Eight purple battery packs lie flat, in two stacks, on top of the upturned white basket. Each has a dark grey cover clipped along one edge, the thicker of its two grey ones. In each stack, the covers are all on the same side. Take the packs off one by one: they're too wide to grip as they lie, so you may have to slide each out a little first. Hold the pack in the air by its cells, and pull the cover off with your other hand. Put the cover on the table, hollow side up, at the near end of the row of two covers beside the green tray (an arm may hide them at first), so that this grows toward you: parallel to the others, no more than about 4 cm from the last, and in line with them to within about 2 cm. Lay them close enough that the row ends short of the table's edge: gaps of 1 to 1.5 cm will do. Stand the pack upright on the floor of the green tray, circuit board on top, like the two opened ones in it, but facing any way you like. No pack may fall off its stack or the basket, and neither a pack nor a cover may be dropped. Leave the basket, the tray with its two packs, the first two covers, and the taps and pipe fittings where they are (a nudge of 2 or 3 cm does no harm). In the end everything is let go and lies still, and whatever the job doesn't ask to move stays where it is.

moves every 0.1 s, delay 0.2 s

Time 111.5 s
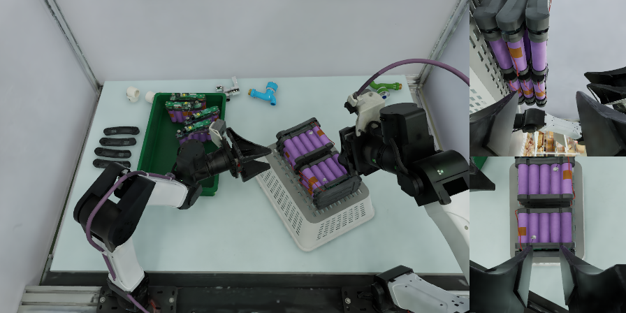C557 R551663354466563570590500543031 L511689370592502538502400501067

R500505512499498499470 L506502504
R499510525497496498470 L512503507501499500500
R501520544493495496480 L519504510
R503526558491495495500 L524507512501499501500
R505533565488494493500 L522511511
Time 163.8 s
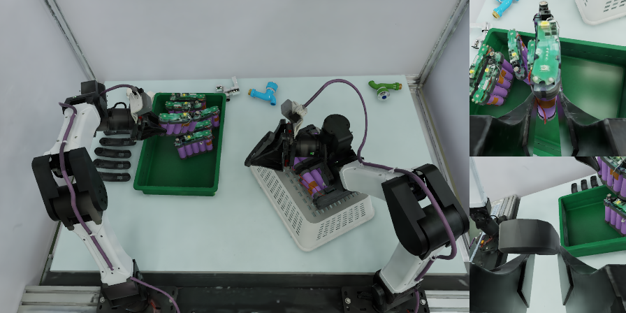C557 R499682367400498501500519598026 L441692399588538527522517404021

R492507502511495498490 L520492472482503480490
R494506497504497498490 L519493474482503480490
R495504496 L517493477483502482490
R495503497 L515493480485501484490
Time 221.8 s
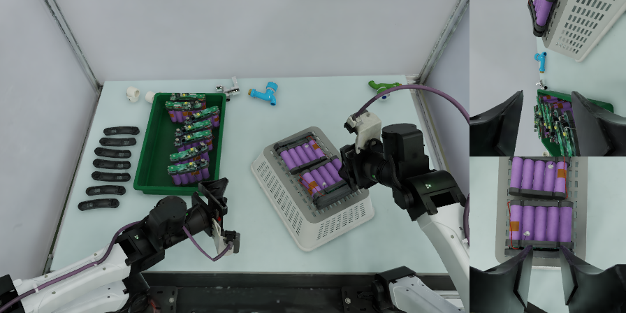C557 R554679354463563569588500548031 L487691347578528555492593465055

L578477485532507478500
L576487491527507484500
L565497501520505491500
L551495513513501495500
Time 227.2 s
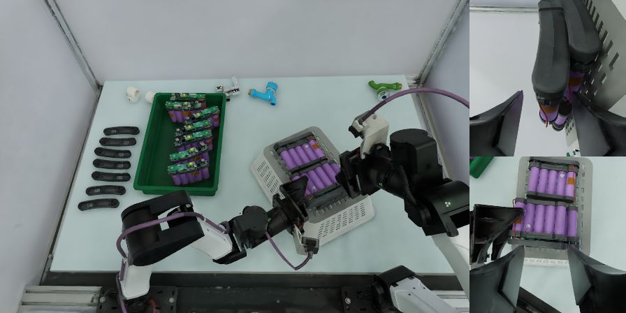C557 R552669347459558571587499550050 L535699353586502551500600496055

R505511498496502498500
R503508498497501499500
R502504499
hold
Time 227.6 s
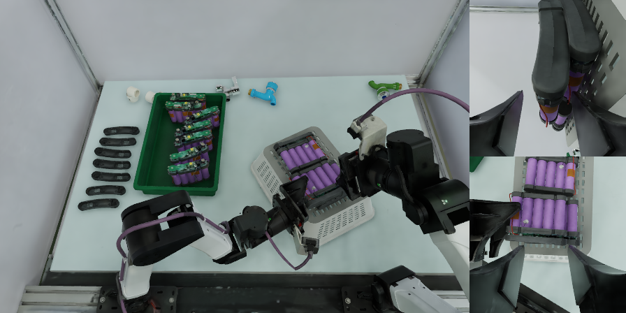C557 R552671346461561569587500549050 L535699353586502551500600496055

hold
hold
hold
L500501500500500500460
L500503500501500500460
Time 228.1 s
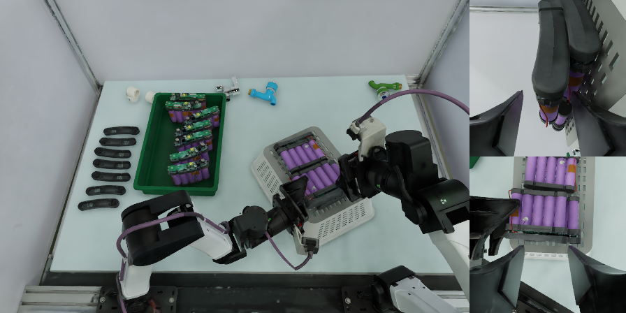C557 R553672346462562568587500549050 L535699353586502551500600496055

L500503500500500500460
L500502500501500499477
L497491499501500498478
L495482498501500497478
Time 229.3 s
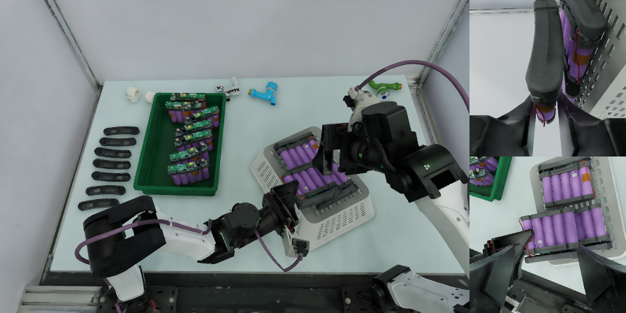C557 R539661355465566566593533516072 L526689349588510547494599491022

R451481536483538534500 L462470561481506483490
R452490538483537533500 L469478561481507485490
R467503531487530525500 L480466553488506484490
R479509526491523519500 L486454548496504483490
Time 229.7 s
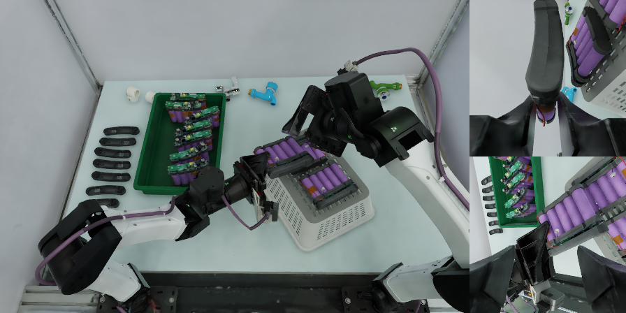C557 R523657366468569565578558477072 L508687370586514549503595469022

R490502516497514512500 L496451529503504485490
R495497510501509508500 L503454513507505487490
R497495507502505504500 L508458502508505489490
R497496505503503502500 L508460500509504490490
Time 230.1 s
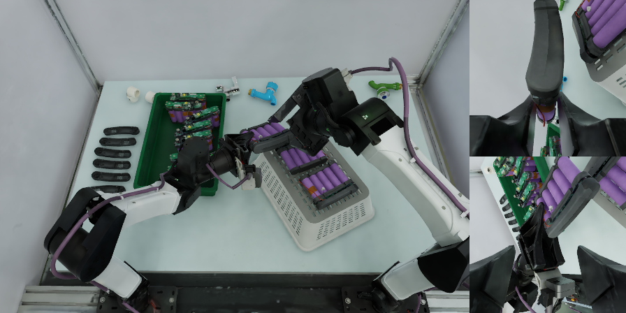C557 R518660371469571563563565458072 L502685382586514549510590458022

R499497504502502501500 L507459501510503490490
R499497504503502500500 L506458503510502490490
R500498503 L505459504511502491490
R500498503 L504462503511501492490
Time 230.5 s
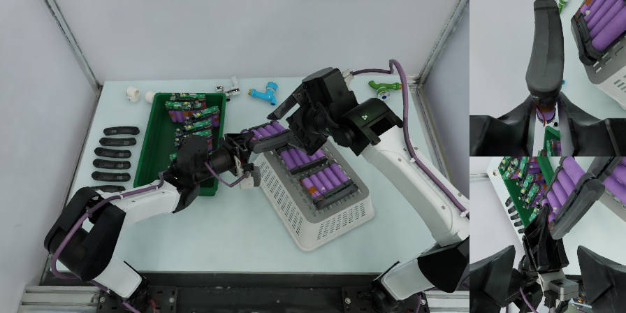C557 R518660371469570564561567457072 L503685381587514547509590456022

L502469502510500493490
L501479500507500495490
R499499498 L499486500505500497490
R499499498 L498490500503499498490
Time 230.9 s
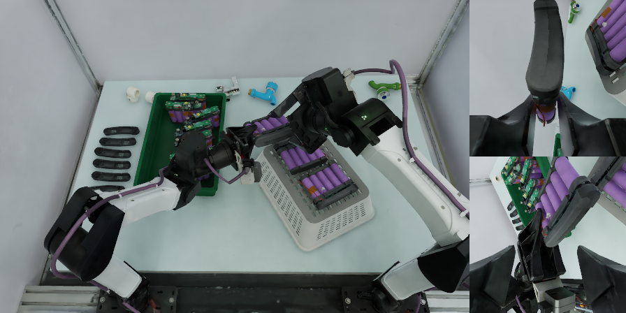C557 R518659373471569566560567457072 L505678382589506546513591461022

L499494500
L499496500
L498498500
L498498501
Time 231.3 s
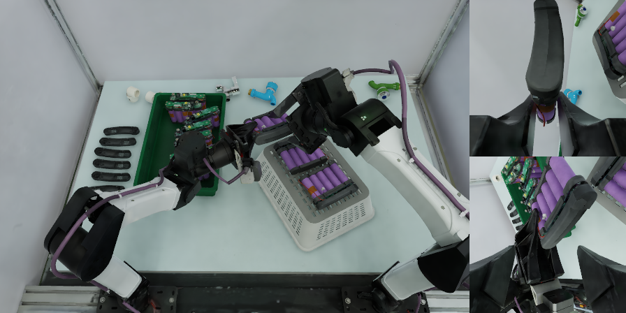C557 R518659372470569566561567457072 L505676382589503546515592464022

L498498500
hold
hold
L499503501
L499504501
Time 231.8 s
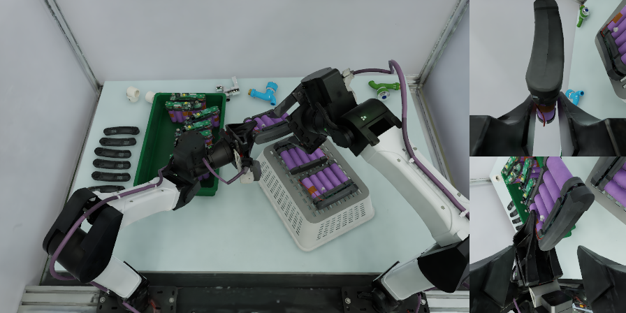C557 R518659372470569566561567457072 L505675382589502546516592465022

L499504501
L500504501
L500504501
L500504501
L500504501
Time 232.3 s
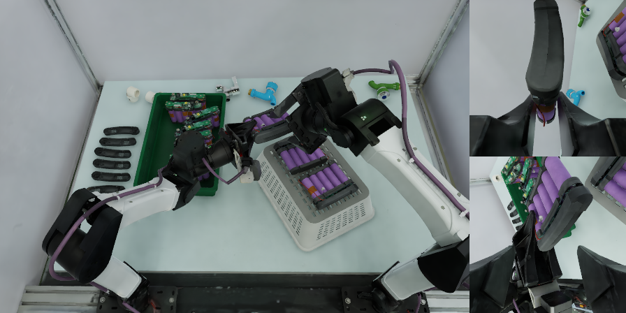C557 R518659372470569566561567457072 L505674382589502546516592465022

L500504500
R491495499502495512500 L501504500
R482489498504491523500 L501504500
R479489494505488536500 L500503500
R478483494506487545500 L500503501
R482486493505487548500 L500503500
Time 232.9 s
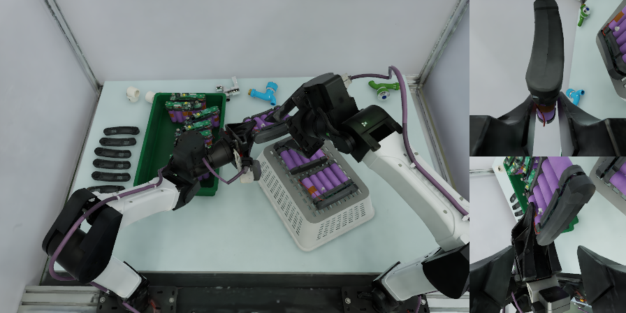C557 R516661370461566564557572460072 L505675382589502546516592465022

R483485492505486548500 L501502500
R485489493504488542500
R489492494503490535500
R491494503502494523500
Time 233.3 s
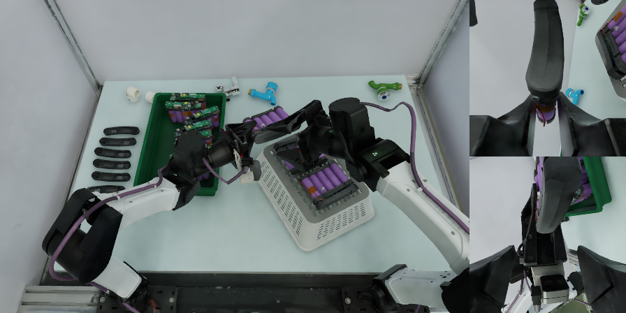C557 R514666366435547560529588463072 L505675382589502546516592465022

R493496512502498512500
R493494519502499507500
R493501523501500504500
R492503524
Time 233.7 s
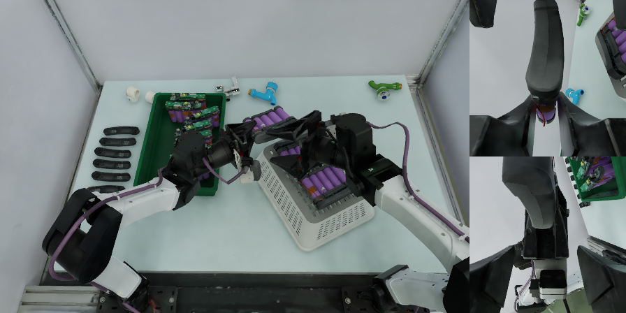C557 R511668366424532557513593464072 L505675382589502546516592465022

R492500525
R495494520501500503500
R497491515501500503500
R499488510501500503500
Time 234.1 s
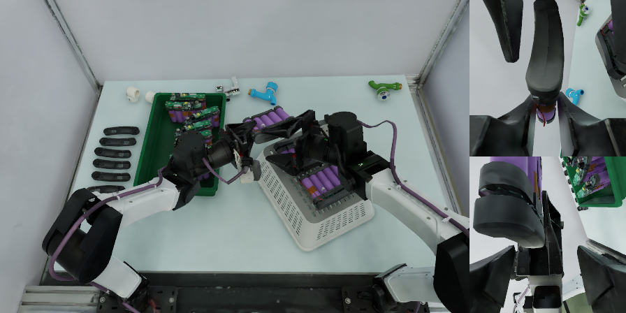C557 R509674370425535556514591461072 L505675382589502546516592465022

R500488508502500503500
R500489508501500503476
R500489508501500503476
R500489508501500503482
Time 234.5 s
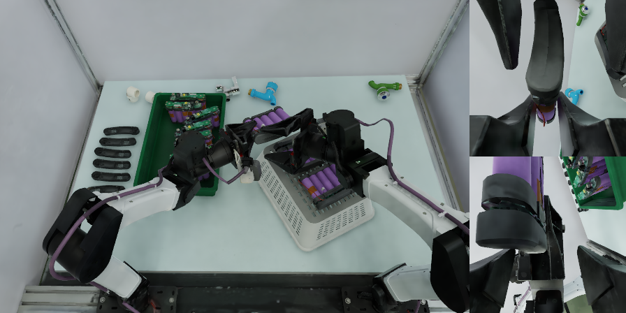C557 R509674371424535556513591461070 L505675382589503546516592464022

R500490508
R500492507
R500495505
R500498502
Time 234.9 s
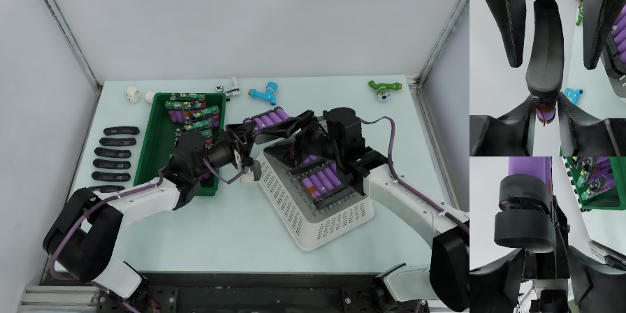C557 R509672372424533556512592462049 L505676382589503546516592464022

R500499501500500500460
R500499501501500500460
R500500501501500500462
R500500500501500500475
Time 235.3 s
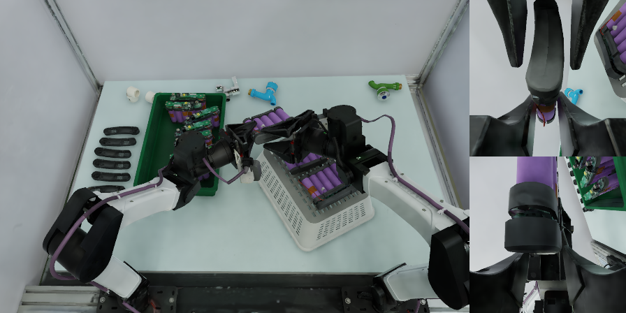C557 R509671373424533556511592462026 L505676382588503547516592464022

R500500500501500500475
R500500500501501500475
R502498496 L498500502
R504497492500501499490 L497501505501499500490
R507495485 L496504509500497501490
R510493478 L495506513500496502490
R513491470 L492509518500495502490
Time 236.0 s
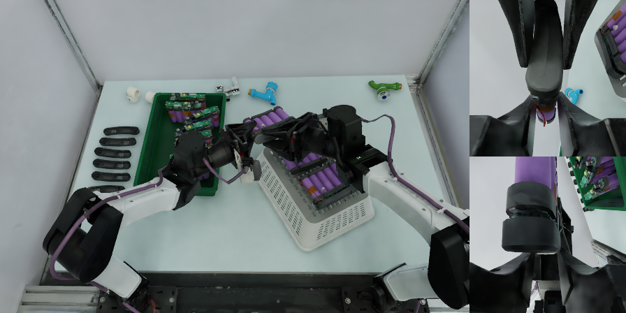C557 R509671373424532556511592462026 L505675382589503546516592464022

R515492464498499499490 L487515524498492504490
R515493459496498499490 L480522532497487505490
R515496457495498498490 L476525536496484506490
R516506459493499497490 L481518530498487506490
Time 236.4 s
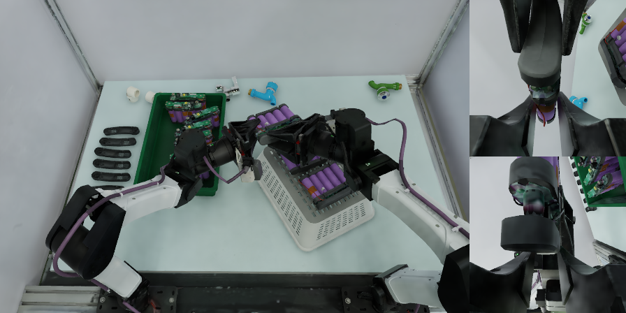C557 R513663367424528559509594466026 L505676385589502546517592465022

R516514460490499496490 L486510525500491505490
R516516461489499495490 L488505524501492504490
R516513461490499495490 L487506525501492504490
R515510463492499496490 L486508525500492503490
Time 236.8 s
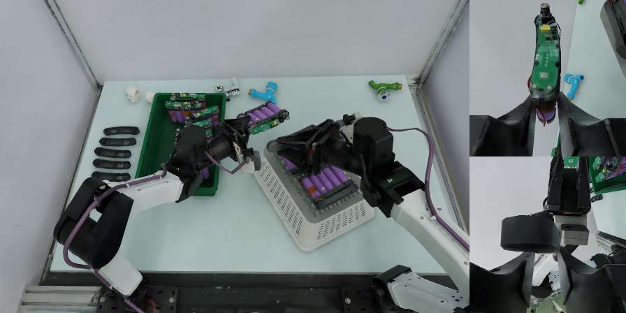C557 R516658357423526559508594468026 L501681392583507555516592464022

R514507465494499497490 L485509525500492503490
R505507479507495496490 L475506523495488495490
R496508492518492496490 L464501521491484487490
R486518504531487493490 L447500522485477476490
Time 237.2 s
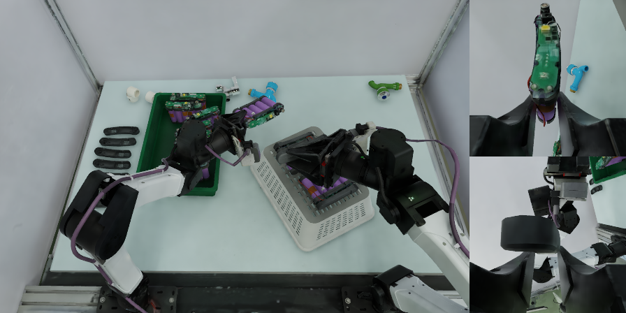C557 R521653348423525559508595469026 L498683398580508560517592464022

R480521510542484492490 L433501522481471469490
R477523512549482491490 L423509520477467465490
R477522511553481491490 L419515517474466464490
R477522509555480492490 L420514514474466463490
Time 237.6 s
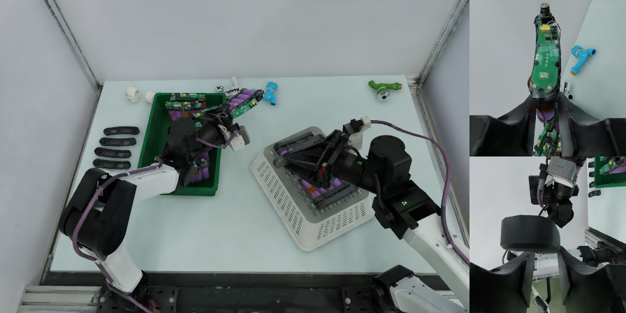C557 R517657349418515555514599495026 L485684406567505574540582459022

R478519506557479492490 L421510512475466462490
R478521507556479492490 L422511510475466462490
R479525507555480492490 L423514509474466462490
R480527508554480492490 L425512510474466463490
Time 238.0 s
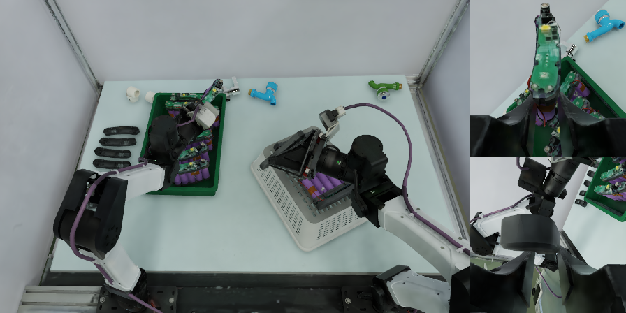C557 R510667354409501542520590539026 L462689413540509591576553462022

R481527508553480492490 L428506512476466464490
R481524511553479492490 L439492514484472469490
R481519514553479493490 L448485514491477475490
R481519516551479493490 L469491508494486483490
